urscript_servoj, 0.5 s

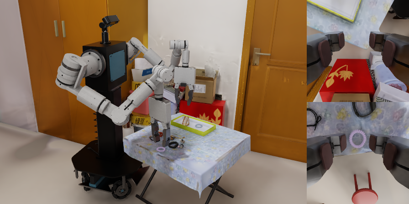R joints 152 -93 56 77 -144 126 -15, 463 -211 48, 5 2 -100, 84 -54 3, 64. L joints -137 -79 129 -113 -54 135 23, 457 340 111, 0 0 -100, -100 2 0, 71. Camera 946 -1676 873, -32 88 -34, 94 34 0
servoj([2.6583, -1.6248, 0.9825, 1.3373, -2.5128, 2.1961, -0.2584]) # right
rq_move(95) # right
servoj([-2.3922, -1.3710, 2.2599, -1.9801, -0.9437, 2.3579, 0.3954]) # left
rq_move(77) # left

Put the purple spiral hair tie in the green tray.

servoj([2.6775, -1.6430, 0.9784, 1.2351, -2.5115, 2.1789, -0.2862]) # right
rq_move(70) # right
servoj([-2.3968, -1.3749, 2.2622, -1.9745, -0.9413, 2.3545, 0.3975]) # left
rq_move(78) # left
